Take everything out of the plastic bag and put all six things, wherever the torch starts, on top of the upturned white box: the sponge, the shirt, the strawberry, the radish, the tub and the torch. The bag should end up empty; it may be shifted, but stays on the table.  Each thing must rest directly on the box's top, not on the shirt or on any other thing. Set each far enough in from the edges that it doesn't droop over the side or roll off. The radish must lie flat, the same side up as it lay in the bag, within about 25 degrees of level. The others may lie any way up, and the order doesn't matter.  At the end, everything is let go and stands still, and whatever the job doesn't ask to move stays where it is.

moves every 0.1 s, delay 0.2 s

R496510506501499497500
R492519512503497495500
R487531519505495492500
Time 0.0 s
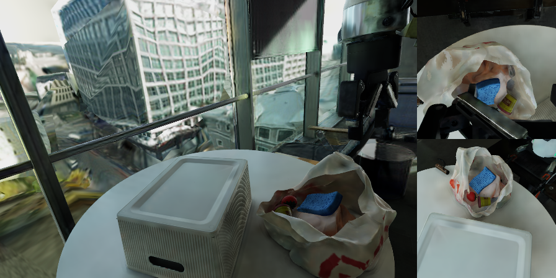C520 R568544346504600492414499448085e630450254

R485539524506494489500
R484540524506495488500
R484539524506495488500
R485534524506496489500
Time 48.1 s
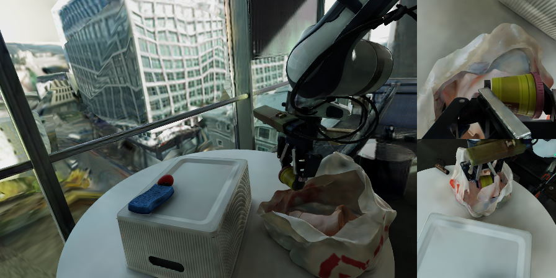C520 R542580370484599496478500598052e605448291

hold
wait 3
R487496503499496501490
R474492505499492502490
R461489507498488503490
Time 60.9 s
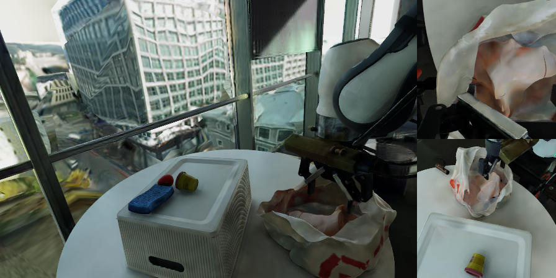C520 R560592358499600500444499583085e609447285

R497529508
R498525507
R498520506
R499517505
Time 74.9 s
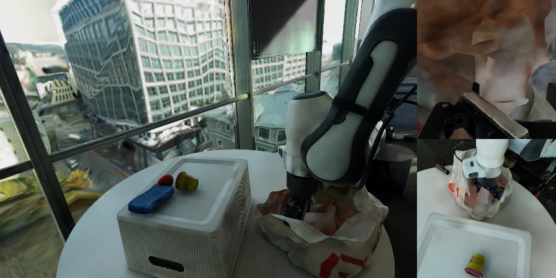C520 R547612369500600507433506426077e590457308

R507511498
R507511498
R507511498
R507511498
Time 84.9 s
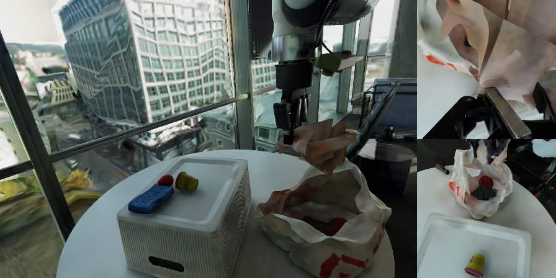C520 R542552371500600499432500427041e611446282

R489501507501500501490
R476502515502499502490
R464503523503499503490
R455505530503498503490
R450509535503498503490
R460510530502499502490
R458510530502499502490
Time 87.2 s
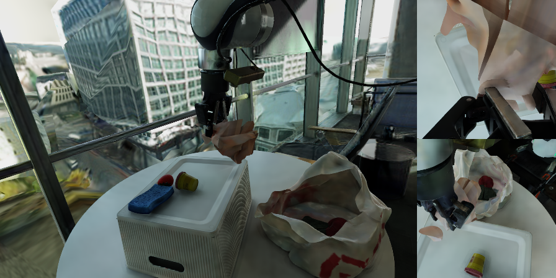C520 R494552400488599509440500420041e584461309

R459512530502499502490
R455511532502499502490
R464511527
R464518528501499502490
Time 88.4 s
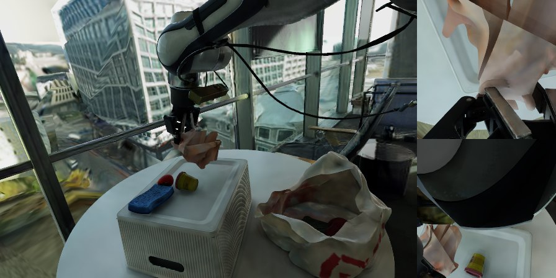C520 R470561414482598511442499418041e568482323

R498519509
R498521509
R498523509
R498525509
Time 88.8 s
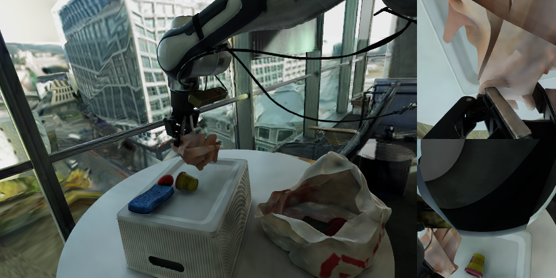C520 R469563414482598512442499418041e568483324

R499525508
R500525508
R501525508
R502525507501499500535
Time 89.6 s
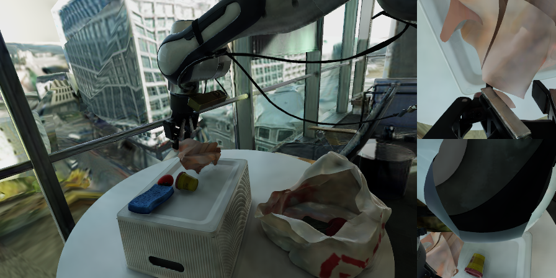C520 R468566415481597512442499418053e567484324

R501499502501499500511
R501496501
R500495500
R500496499
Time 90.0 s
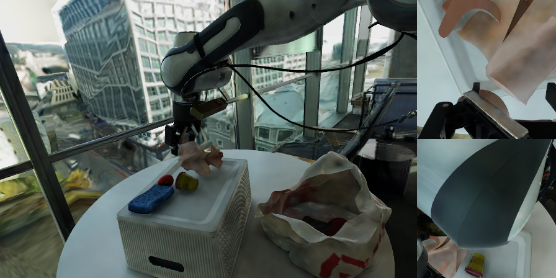C520 R469571416481597513443500418076e567486326

R500496499
R500496499
R501496499
R501496499
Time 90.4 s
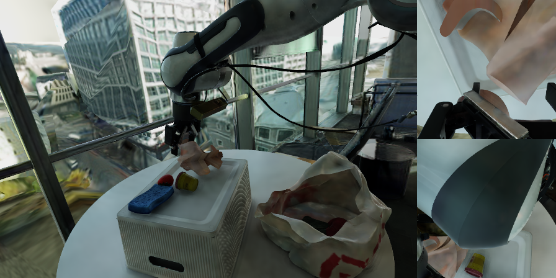C520 R469570416481597513443500418076e567486326

R501497499
R501498499
hold
hold
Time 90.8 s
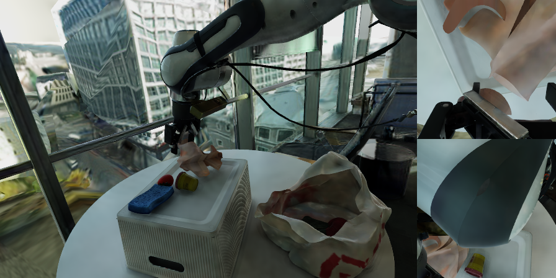C520 R468569417480597514443500418076e567486326

R502501499
R502501499
R502501499
R502501499
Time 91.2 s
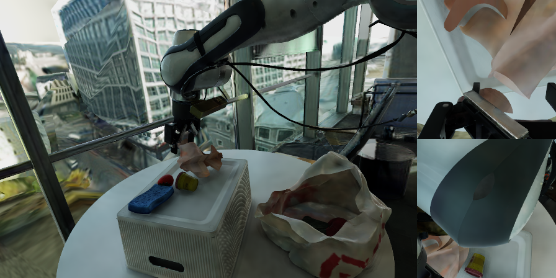C520 R468569417480597514443500418076e567486326

R502501499
hold
hold
hold
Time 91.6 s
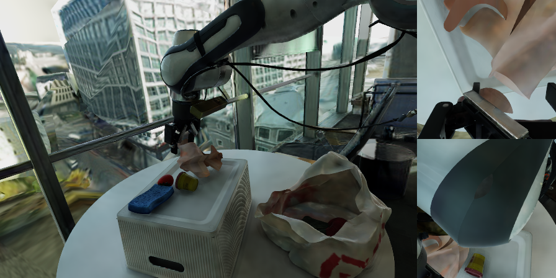C520 R468569417480597514443500418076e567486326

hold
hold
hold
hold
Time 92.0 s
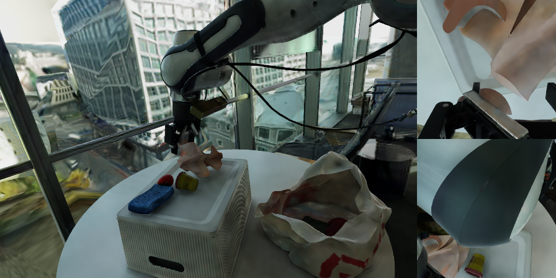C520 R469570416481597513443500418076e567486326

hold
R503485498
R506470496
R518455493499502500500
R529445491499504500500
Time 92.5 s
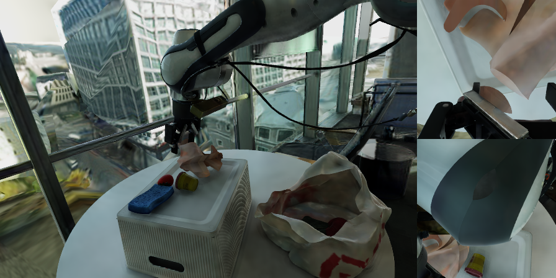C520 R469568416480597514443500418076e568484325

R540461492498510500500
R547481493497515500500
R550500494496518500500
R549511494495519501495
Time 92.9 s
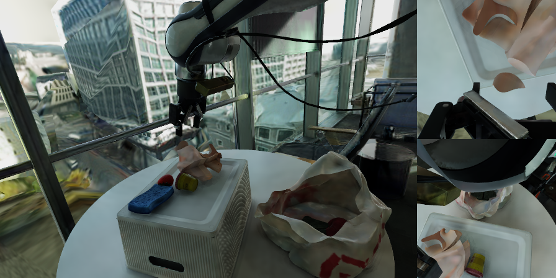C520 R477554416482597515440501420076e573476322

R546512496496520502495
R544511496497520503500
R542508496497520504500
R541506496498520505500
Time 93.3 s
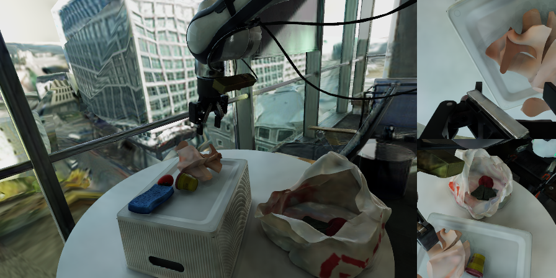C520 R493556416487598514427500432071e580468318

R540506497498520505500
R540506497498521504495
R540506498498521504495
R538506499498521504500
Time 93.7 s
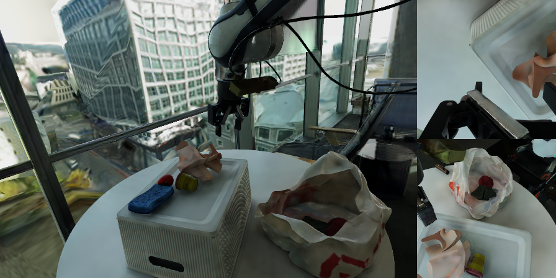C520 R509560416490599514415499447071e585463315

R538507500498520505500
R537507501498520505500
R537508501498520505500
R536508502499521504500
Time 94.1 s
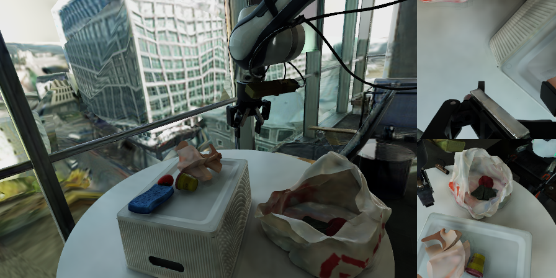C520 R524563416493599512407498464066e590460312

R535508502499521504500
R535508503499521504500
R535508504499520504494
R535508505500520504494
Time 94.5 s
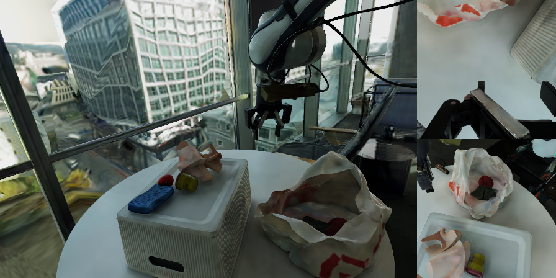C520 R539567416496599511401498483066e594457310

R535508506500520504495
R534509506500521504500
R534510506500521504500
R534510507500521504500
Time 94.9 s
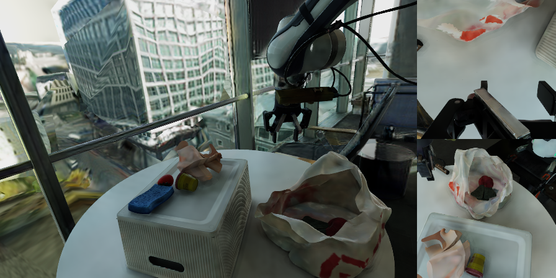C520 R554571416498600509400498502060e597456309

R534511507500520504495
R534511508500520504495
R533511509500521503500
R533511510500521503492
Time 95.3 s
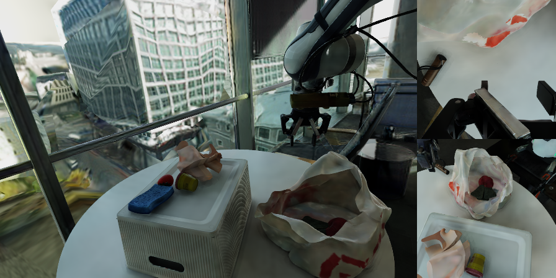C520 R568576415499600506402498521057e600455310

R533511511500521503492
R534512512501520503493
R534514514501520502500
R535516515501521502500
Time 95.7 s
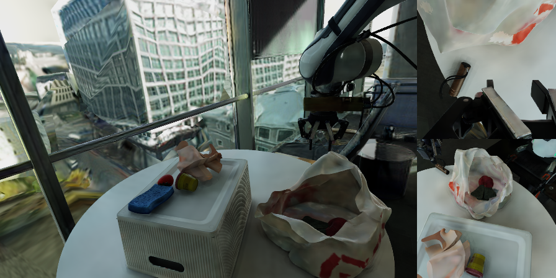C520 R581580415500600503408499539046e602455310

R534518516500521502500
R530526517500521502500
R524530518501520501500
R518531519501518501500
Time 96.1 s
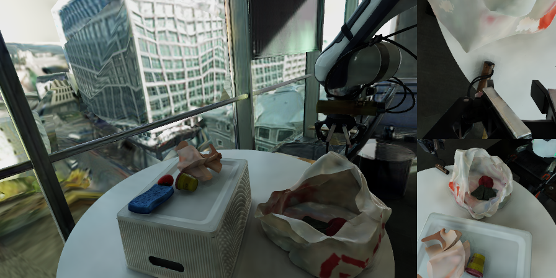C520 R595584414500600501417500556046e604456312

R513528519501515501500
R505525519502513501500
R500521520502511500500
R496518521502509500500
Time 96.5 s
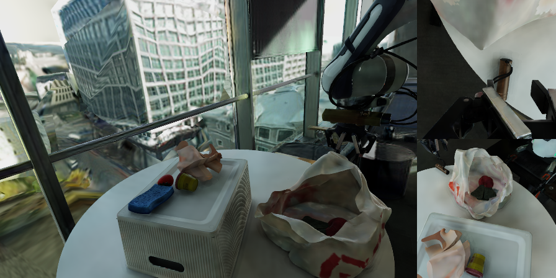C520 R603593413500600498427501569046e604459317

R494515521503508500500
R493513522503507501500
R492512522503506501500
R492512522503506501500
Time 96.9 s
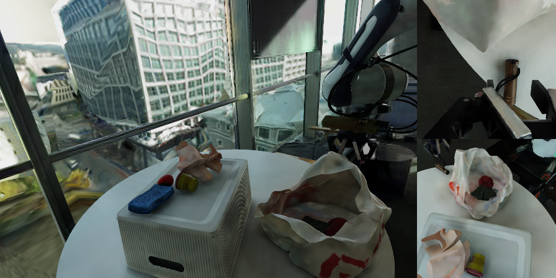C520 R604598413501600497432502574046e603460320

R492512522503506501500
R492510523503505501500
R491507523503504500500
R491504523503503500500
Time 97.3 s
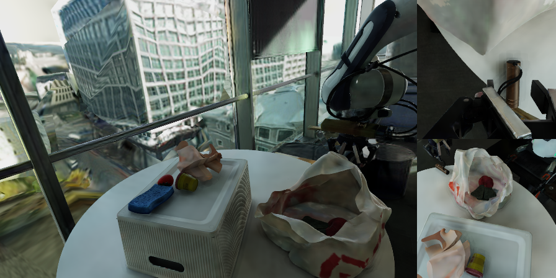C520 R604600413500600497435502576046e602462321

R491503523503503501500
R491503522503503501500
R491503522503502501500
R492503519503502500500
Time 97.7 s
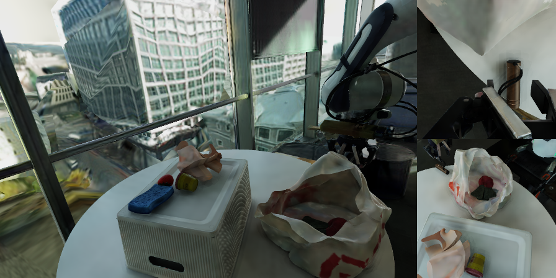C520 R604601413500600497436502577046e602462322

R494503514
R496502508
R498500503
hold
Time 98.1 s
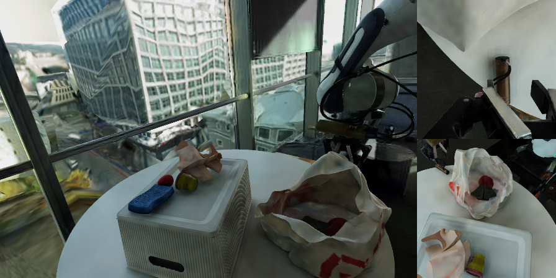C520 R602602418500600500438500578046e601464324

R501497499
R501497498
R501498498
R501498498
R501498498
R501498498
R501498498
R501498498
R501498498
R501498498
R501498497
R501499497
R501499497
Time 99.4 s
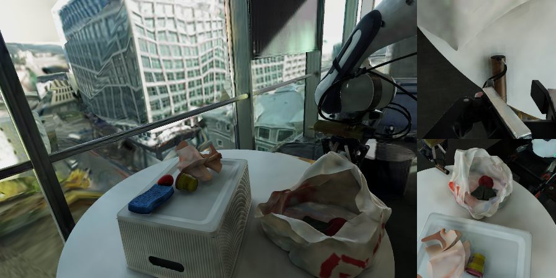C520 R602602419500600500438500578046e600465325

R501500497
R501500498
hold
hold
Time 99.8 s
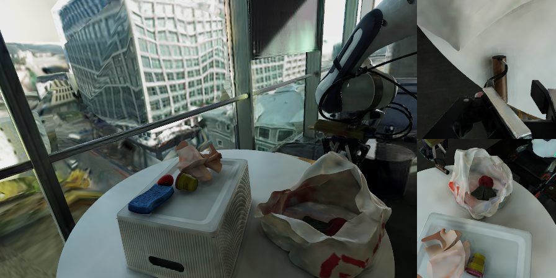C520 R602602419500600500438500579046e600464324

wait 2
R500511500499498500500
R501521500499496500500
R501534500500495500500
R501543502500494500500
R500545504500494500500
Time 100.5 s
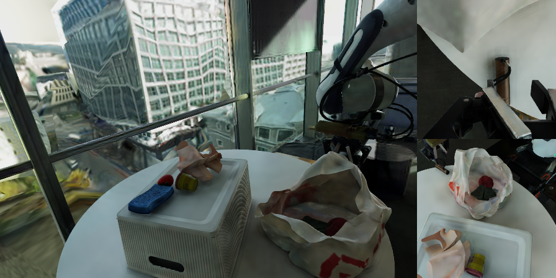C520 R603603417500600499437501578046e600465325

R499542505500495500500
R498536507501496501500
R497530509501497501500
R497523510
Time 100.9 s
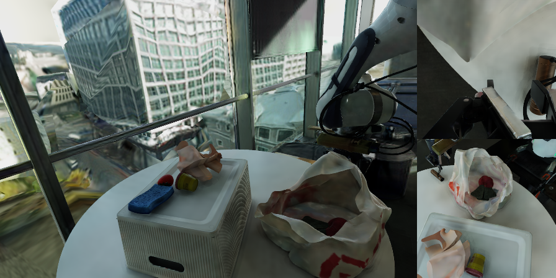C520 R603613416501600499434501575046e599469329

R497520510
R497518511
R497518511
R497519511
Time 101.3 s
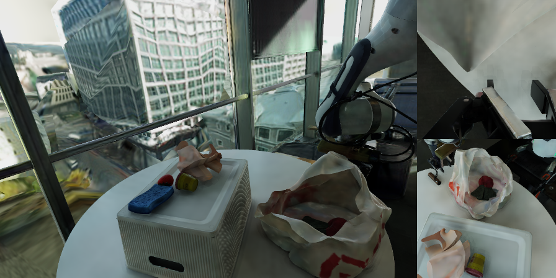C520 R604618415501600499433501574046e599471332

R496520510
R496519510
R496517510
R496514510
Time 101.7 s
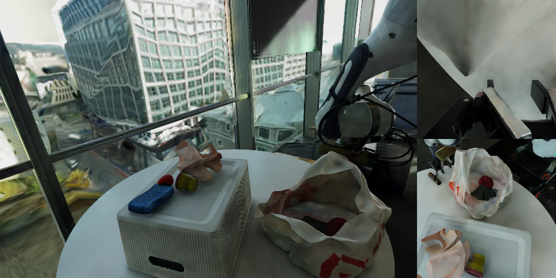C520 R604621415501600499433501574046e599473333

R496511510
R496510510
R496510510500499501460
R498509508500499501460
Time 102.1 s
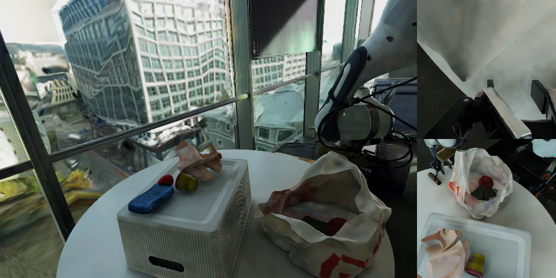C520 R603622416501600499433501574046e598474334

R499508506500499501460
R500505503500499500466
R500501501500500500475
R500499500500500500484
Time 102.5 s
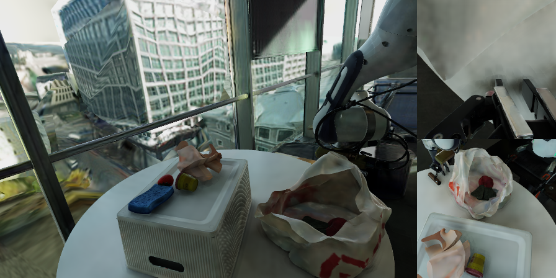C520 R603624418500600499432500574021e598476336

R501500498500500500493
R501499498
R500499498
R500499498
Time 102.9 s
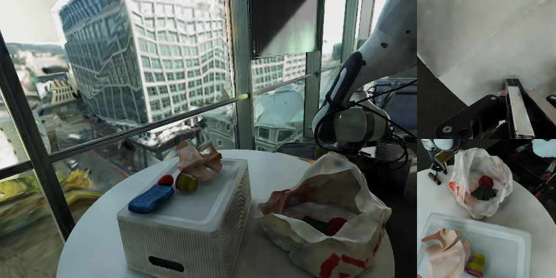C520 R603625418500600500432500573000e598476336

R500499498
R500499498
R501499498
R500499498
R500499498
R500499498
R500499498
R500499498
R500499498
R500499498
R500499498
R500499498
R500499498
R500499498
R500486499499501497514
R499473501499502495509
R492454506499503490520
R484439509498505487512
R472447513498505486526
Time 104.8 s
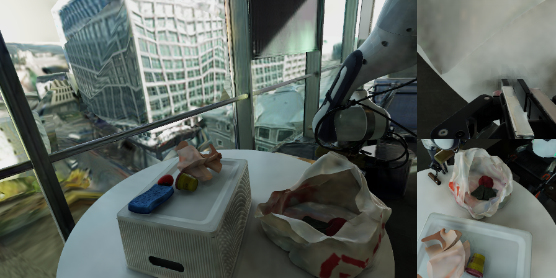C520 R603622419501600500432501574011e597475334

R468461517498505487518
R472478519498505488515
R480489519498504489509
R491495519499504490500
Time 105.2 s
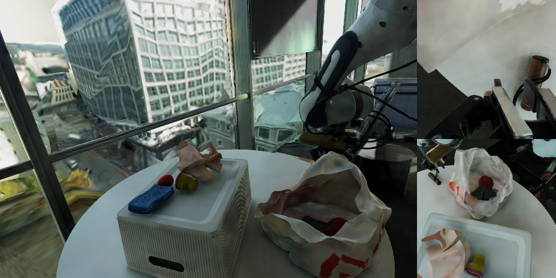C520 R593608421510599499435507576033e591471328

R495499519499503490508
R497500519499503490508
R496500518500503490507
R495499518500502491500
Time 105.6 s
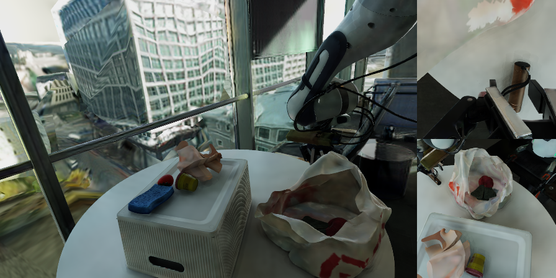C520 R588606423514599497437511577043e588472328

R495498516500502491500
R496498516500502491500
R496498515500502491500
R498498515500502492500
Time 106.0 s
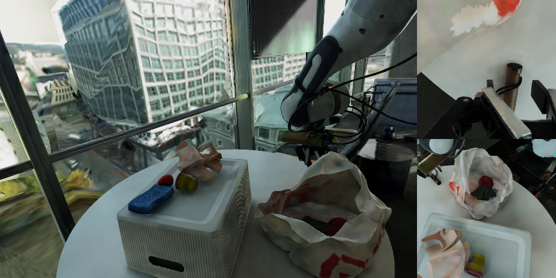C520 R585607425517599497438513577047e585474329

R500498513500502492500
R503498512500502493500
R504497511500502493500
R504497510500501493500
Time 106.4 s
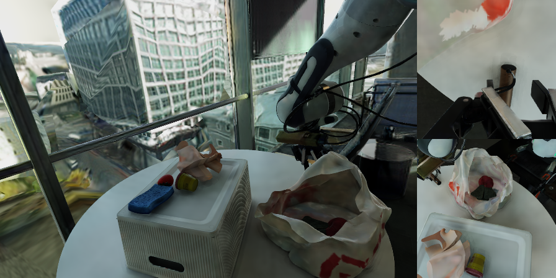C520 R583607426518598497439514578047e584476329

R504497510500501494500
R502498509501501495500
R501499507501501496500
R501500504
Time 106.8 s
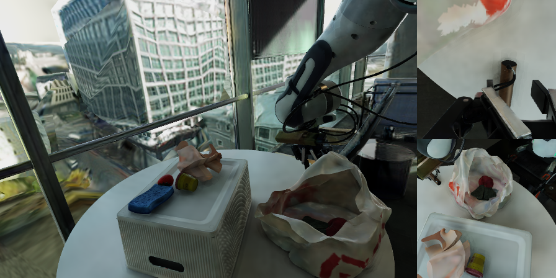C520 R584606427522598496440516578047e583477330

hold
hold
hold
R500499498
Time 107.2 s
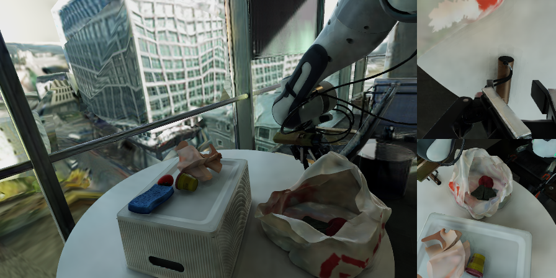C520 R584607429525597497441518579047e581478330

R500499498
R499499498
R499499498
R499499498
R499499498
R499499498
R499499498
R499499498
R499499498
R499499498
R499499498
R499499498
R499499498
R503511498
R506522498499501501500
R506523499
R506528503
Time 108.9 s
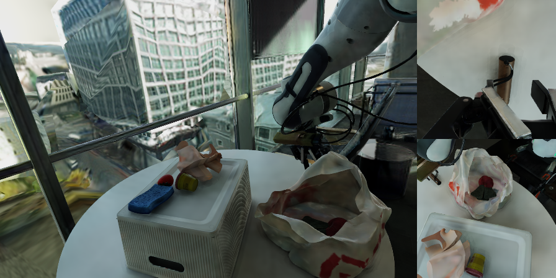C520 R584607428525597496441518579047e581479331

R506530507
R505531508
R504528509502501502500
R503526509502501502500
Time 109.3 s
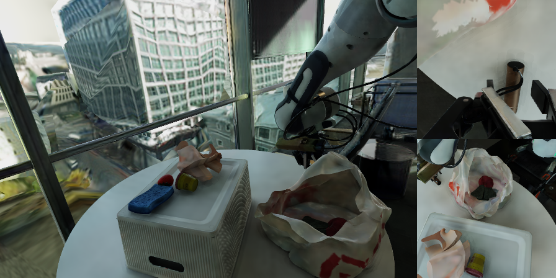C520 R586612426526597494442520579047e581480332

R502523509502501502500
R501521509502501502500
R500520509502501502500
R500521509502501503500
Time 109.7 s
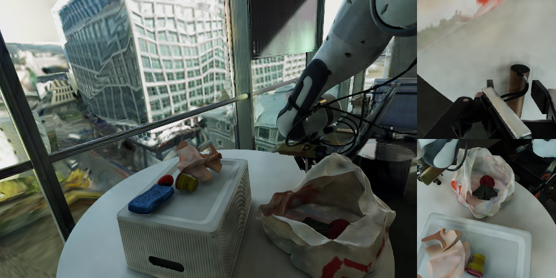C520 R588616426526596494442521579047e581482334

R500521510502501503500
R500519510502501503500
R500516510502501503500
R499513510502501503500
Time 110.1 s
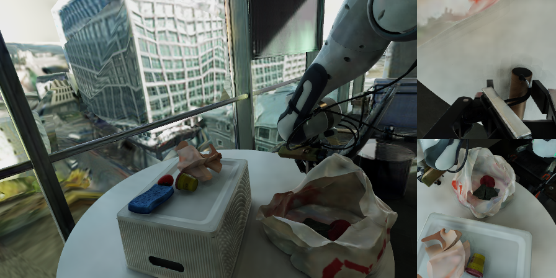C520 R588619426526596494442520579047e581484334

R498512510502501503500
R498511510502501502500
R498511510502500502460
R499510509502500502460
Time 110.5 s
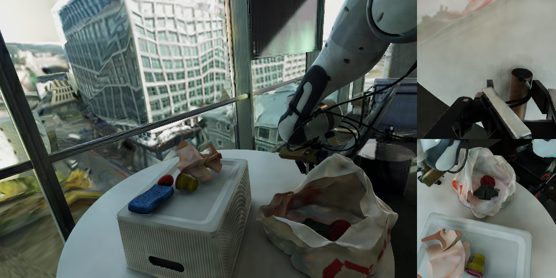C520 R589620426526596494442520579047e581484335

R499508508501499501460
R500504505500499501466
R500501503500499500474
R500501501500500500474
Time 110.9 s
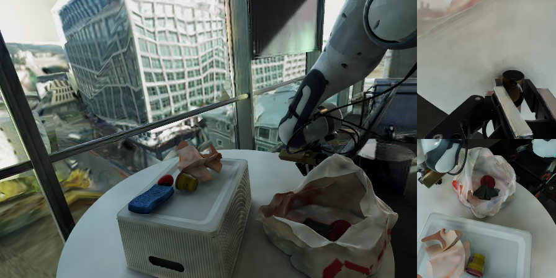C520 R588623428524597496442518580027e581486336

R500501499500500500474
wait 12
R497491499
R495482499
R492464499500498500490
R490446500500496500490
R492430499499491500490
